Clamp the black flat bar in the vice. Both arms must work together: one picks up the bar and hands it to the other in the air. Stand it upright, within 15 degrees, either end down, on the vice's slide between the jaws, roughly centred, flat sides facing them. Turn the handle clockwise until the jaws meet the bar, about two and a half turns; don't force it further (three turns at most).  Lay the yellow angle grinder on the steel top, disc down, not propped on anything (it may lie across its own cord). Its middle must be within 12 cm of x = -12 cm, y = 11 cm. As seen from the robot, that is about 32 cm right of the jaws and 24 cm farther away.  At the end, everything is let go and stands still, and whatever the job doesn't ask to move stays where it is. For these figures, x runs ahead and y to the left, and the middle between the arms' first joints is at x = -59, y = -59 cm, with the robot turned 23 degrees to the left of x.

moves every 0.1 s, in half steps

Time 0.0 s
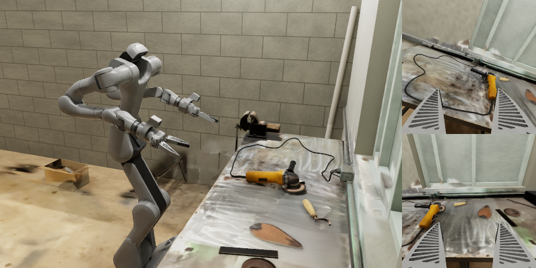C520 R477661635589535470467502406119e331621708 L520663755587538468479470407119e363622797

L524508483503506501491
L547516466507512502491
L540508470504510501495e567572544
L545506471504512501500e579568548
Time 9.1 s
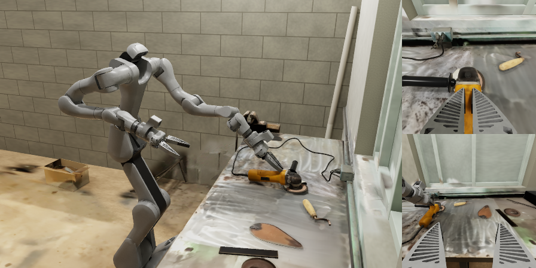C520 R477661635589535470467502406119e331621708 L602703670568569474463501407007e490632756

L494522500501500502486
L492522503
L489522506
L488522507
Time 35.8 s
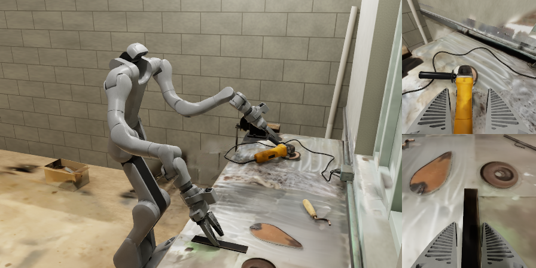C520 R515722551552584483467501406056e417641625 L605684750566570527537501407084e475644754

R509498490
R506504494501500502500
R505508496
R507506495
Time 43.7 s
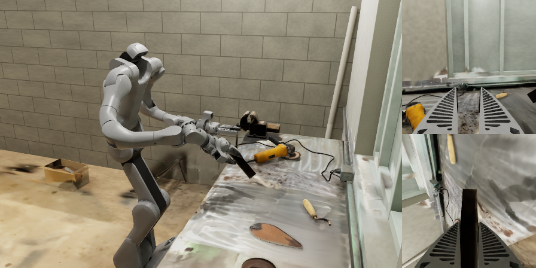C520 R542677650567557548433574507038e403640620 L547666720590498457457503410049e414650818

R515494558522510501490 L462496482502514487500
R515494558522510501490 L462496482502514487500
R518492568527514499490e495546555 L456492480501516485500
R513494559523510498490e495544557 L462496482500514487500
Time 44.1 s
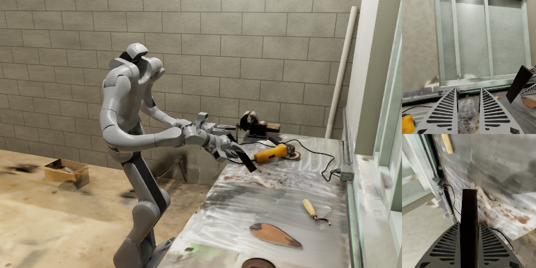C520 R546675661572548551435572524038e401647628 L540664717585489448449509415049e415648821

R512498562523510500490 L463496481500514487500
R516494569525512499490 L457490475501516485500
R514494557521510499490 L466490478502514487500
R512496562522510501490e499538573 L477486472502514487500
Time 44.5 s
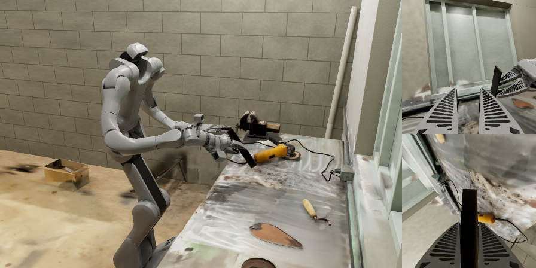C520 R549673672576540552437567539038e400653637 L533663712578482440442514420049e417647823

R516494569526514501490e498544594 L479482461500516483500e523512487
R513494565525510499490 L485484465499512485500e519512487
R514492561523512498490 L514482463498506494500
R518492566525514499490 L539480454
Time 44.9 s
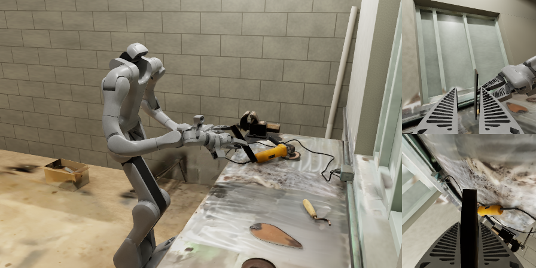C520 R552672684580531551442560555038e400659651 L533660705572477435437518424049e422650820

R512494562522510501490e499520584 L539484462
R507498530511504500490e504512563 L535484468
R502496512 L533488469
R499500504 L532490471
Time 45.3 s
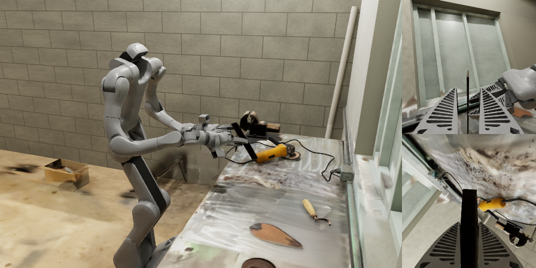C520 R553671689582528550444555561038e400661661 L540657698572476435437518424049e427653815

L526492478
L515498488
Re502502516 L511500490
Re502502518 L512500487
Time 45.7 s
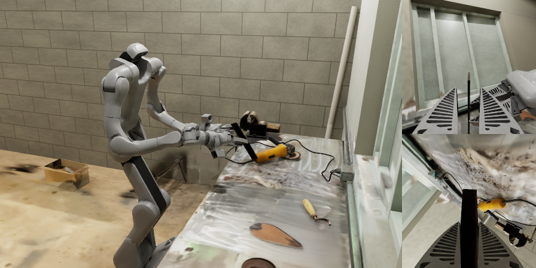C520 R553671689582528550444556561038e400661662 L544655695572476435437518424049e430654813

R499500504 L512498487
L511500490
L509502490
L507502491
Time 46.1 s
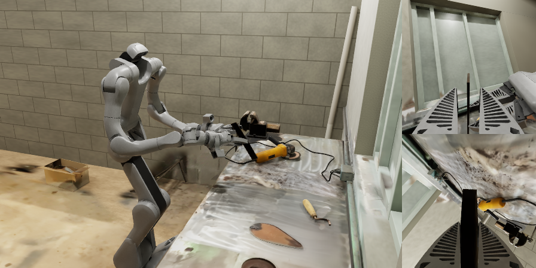C520 R553671689582528550444555561038e400661663 L546655694572476435438518424049e431655812

L507502491
L507502491
L504502494
L501504497
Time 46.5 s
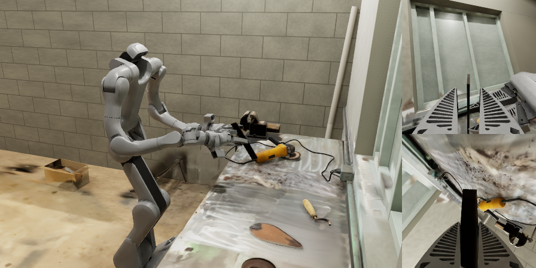C520 R553671689582528550444555561038e401662663 L547654693572476435437518424049e432655811

L499504498
L499504498
L499504498
L499504498
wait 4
L500500500502500499460
L500500500502500499460
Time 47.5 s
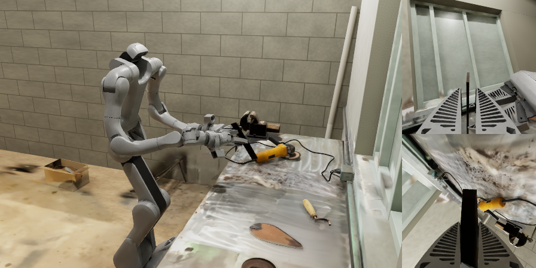C520 R553671689582528550444555561038e401662663 L547655692572477435437518424019e432655811

L500498500499500498470
L500498500499500498493
L500498500499500498494
L500498500500500500494
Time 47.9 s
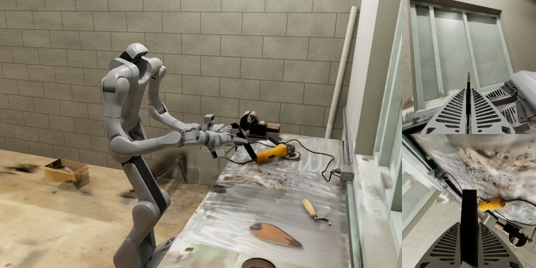C520 R553671689582528550444555561038e401662663 L547655692572476435437518424007e433655811

hold
hold
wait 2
R500500500500500500537
R500500500500500500537
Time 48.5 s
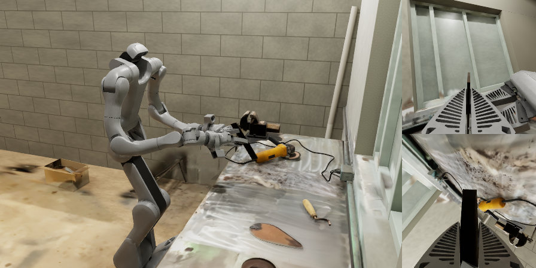C520 R553671689582528550444556561053e401662663 L547655692572476435437518424007e433655811

R500500500500500500533
R500500500500500500508
hold
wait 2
R476492485
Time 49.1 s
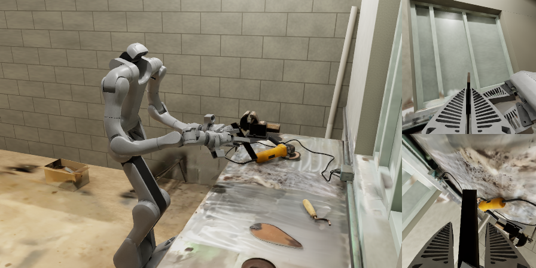C520 R553671689582528550444556561073e400662663 L547655692572476435437518424007e432655811

R451484471
R463492480
R460496478496500499500 L508496516501494504494
R448490463490502497500 L514494533500488506494
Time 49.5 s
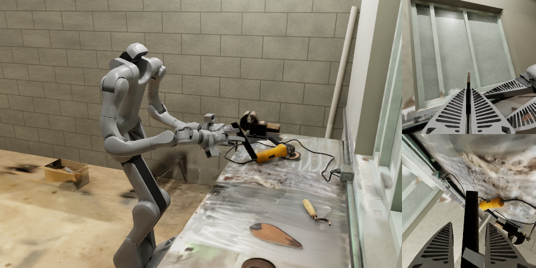C520 R545667683583527549445558561073e393662661 L548654694574478436439518423007e431655811

R441490462488500496500 L518494543499486509494
R448496468481500494500 L523496551498482513494
R454500468476500492500 L530492564499476515494
R464500473478502493500 L525494557498480513494
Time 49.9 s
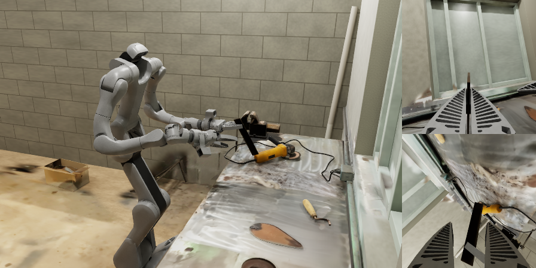C520 R535666676584529545449568553073e383660657 L553653704583484447448513415007e425654813

R469502473478502493500 L526494559498480513494
R470500470475502490500 L528492566499476515494
R474500475478502491500 L526490559498478513494
R475502477478502493500 L525492557498480513494
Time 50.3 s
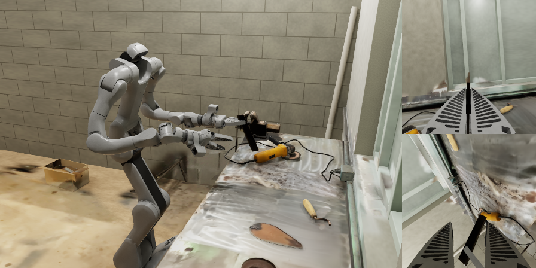C520 R530665670587530538454578542073e375658655 L558651716591492460460508408007e419654812

R475500471476502492500 L528492566499478515494
R475500477478500493500e462484484 L526492559498480513494
R475502477478500493500 L524492559498480513494e483510470
R473502472475502490500 L527490567498476513494e486512462
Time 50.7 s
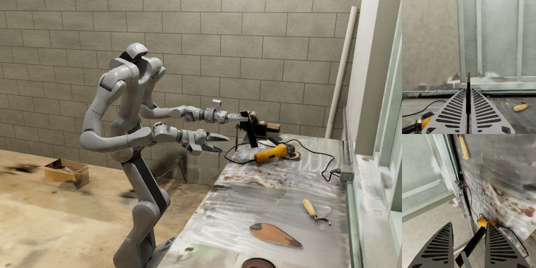C520 R526665664590531532460587529073e368656653 L563650728596502474473503404007e416656808

R475502477478502491500 L524490561498478511494
R474502480478502493500 L524488561500478511494
R474500475478502491500 L525488570498476511494
R475500479480502492500 L523488564497478510494
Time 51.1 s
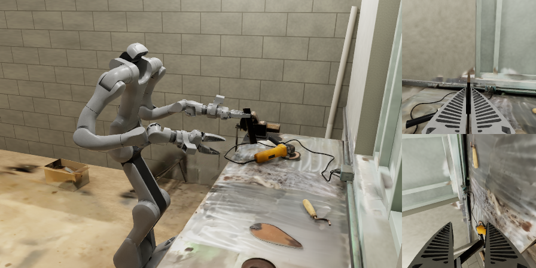C520 R521664659592529526466593516073e360653653 L568649742599510489489501401006e417658801

R473502478478502493500 L521490565497478510494
R473500474476502492500 L521490569498476511494
R475502479478500493500 L520490565497478510494
R475502479478500493500 L518490566496478508494
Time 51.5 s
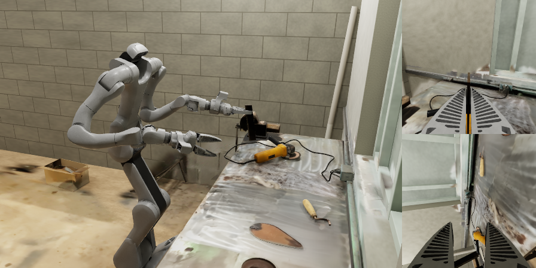C520 R517664654594527520472596501073e354650653 L571649755598518504504500400006e420660793

R474500475478502491500 L515492571497476510494
R473502478478502493500 L514492567497476510494
R483504489489500498500 L514492567496476508494
R493502498 L512494574496476506494
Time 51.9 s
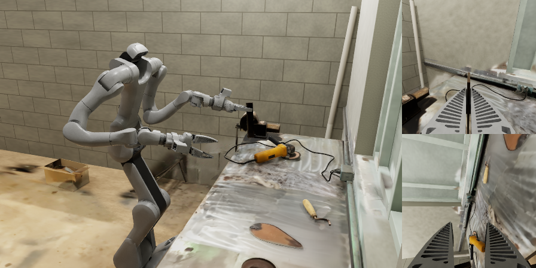C520 R513664650595526516476597490073e349647654 L574648769595525520521499402006e425662785

L510494575498476505494
L508498574498476507494
L508500574496476508494
L508500574496474506494e542500476
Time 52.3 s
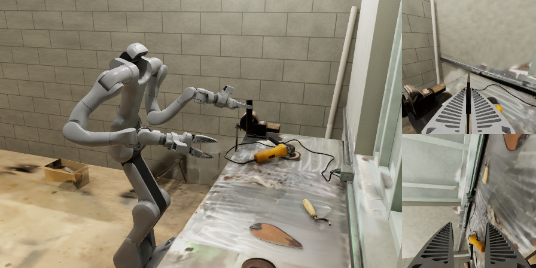C520 R513664650595526516476597490073e349647654 L575649785589530535537498407006e432662778

L505502573498476505494e542498480
L506502570498478505494
L503504573498476505494
L502500542499484503494
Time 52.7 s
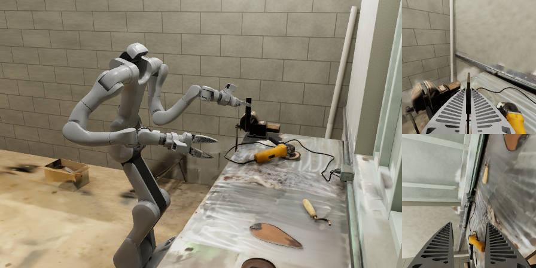C520 R513664650595526516476597490073e349647654 L575649799581534548551498414006e439662774

L504500541498486505494
L504504563498480505494
L503502567498478505494
L504500541499486503494
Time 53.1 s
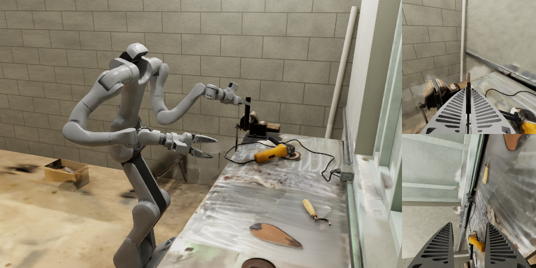C520 R513664650595526516476597490073e349647654 L575650810573537557561499421006e445661770

L503498533499488503494
L501500538499488503494
L500500536499488503494
L501500527499490503494
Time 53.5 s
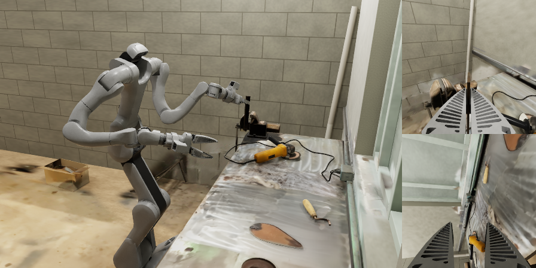C520 R513664650595526516476597490073e349647654 L576651816568539562567499426006e449660768

L501500521499492503494
L501500519501494502494
L500500517501494502494
L499500515e511494483
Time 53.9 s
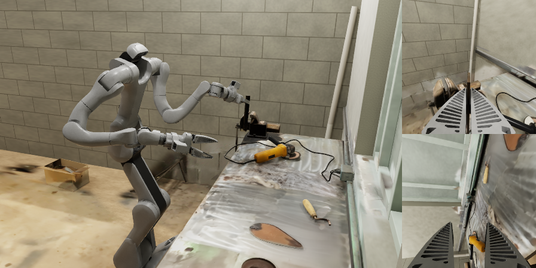C520 R513664650595526516476597490073e349647654 L576651820565540564570500429006e452659767

L501500515500496500494e510494481
L501504508498496501494
L502500510
L502496510500496500494
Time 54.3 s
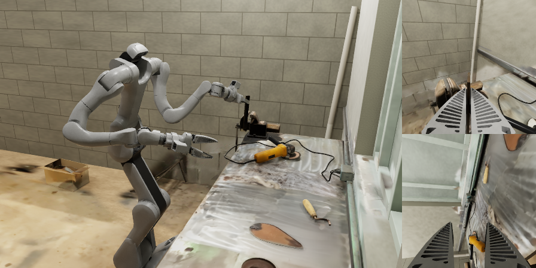C520 R513664650595526516476597490073e349647654 L576651822564540565572500430006e453658765

L500498506
L499498504
L499498504
L499498504
L499498504
hold
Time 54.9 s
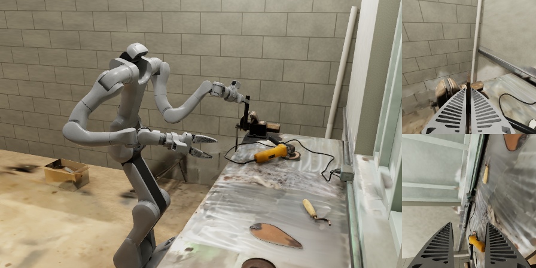C520 R513664650595526516476597490073e349647654 L576651822563540566572500431006e454658765

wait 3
L504500522502490499494
L507500542506480498494
L512496557507474495494
L515496565509470495494
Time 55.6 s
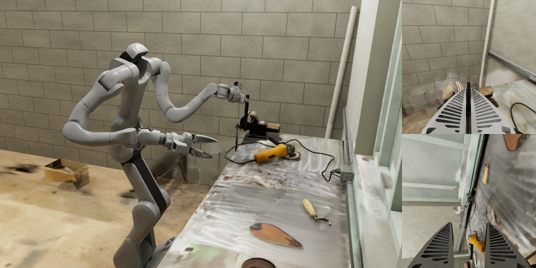C520 R513664650595526516476597490073e349647654 L577652832553537577582502443006e458656764

L512494545507480495494
L516494543505480496494
L512496562507472495494e551474488
L512492545507480495494e541478483
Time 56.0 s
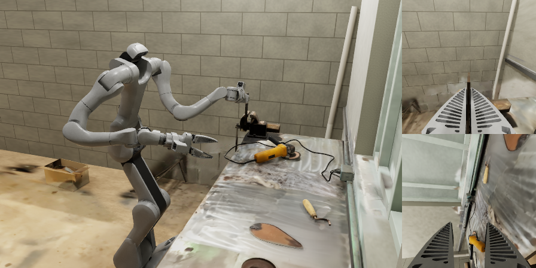C520 R513664650595526516476597490073e349647654 L578652844539531587591502458006e466653764

L519494536504484494494
L519498553505478496494
L517492558505482496494
L522490547503494497494e533480503
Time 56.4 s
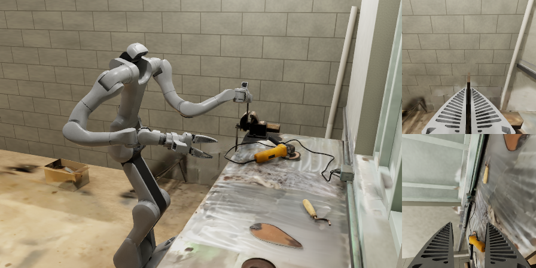C520 R513664650595526516476597490073e349647654 L581652854529528592595501469006e474649765

L518496544e521486499
L521498533
L519496536
L515496541
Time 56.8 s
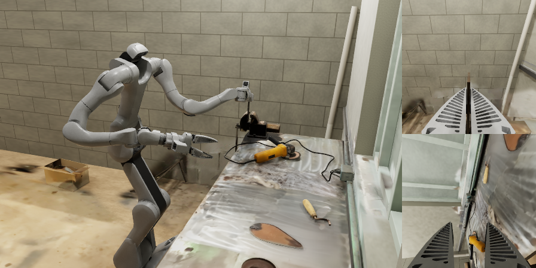C520 R513664650595526516476597490073e349647654 L583652862529528592595501470006e478647767

L515500541e518488508
L516500539e519488506
L519496534
L517496534
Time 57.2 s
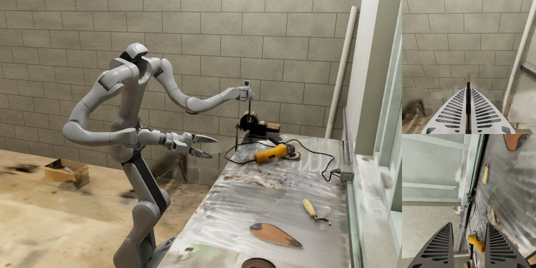C520 R513664650595526516476597490073e349647654 L586653870529528592595501470006e481645769

L510496526
L509502518
L509506518e508492499
L508508516e509492495
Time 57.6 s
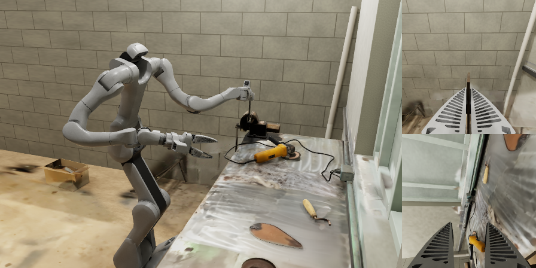C520 R513664650595526516476597490073e349647654 L587654875529528592595501470006e482644771

L510506503
L506508500
L503508501
L503510501
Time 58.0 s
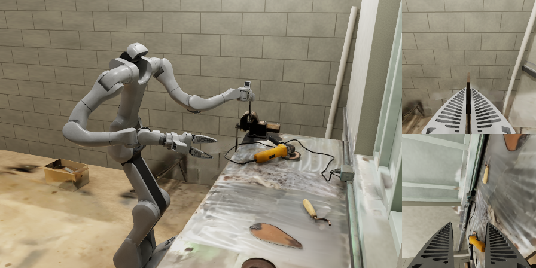C520 R513664650595526516476597490073e349647654 L588655875529528592595501470006e483644771

L503512501
L501512502
L500508500
L500506500e502498493
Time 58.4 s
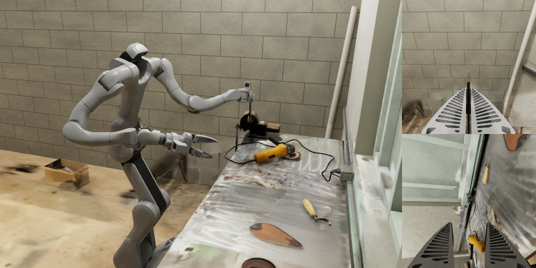C520 R513664650595526516476597490073e349647654 L588657875529527592595501470006e482644771

L502504499
L503504497
L503504497
L504504499
L504502499
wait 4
L500502500500500500540
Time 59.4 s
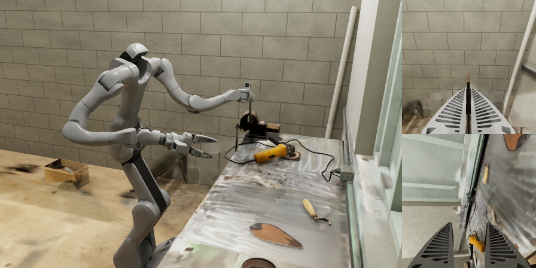C520 R513664650595526516476597490073e349647654 L588657875529527592595501469012e482644770

L500502500500500500540
L498500501500500500540
L498500501500498500520
L498500501500498500510
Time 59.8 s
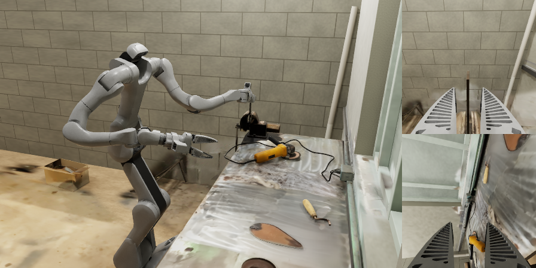C520 R513664650595526516476597490073e349647654 L588657875529528592595501469057e483644770

hold
L499496503
L499498503
hold
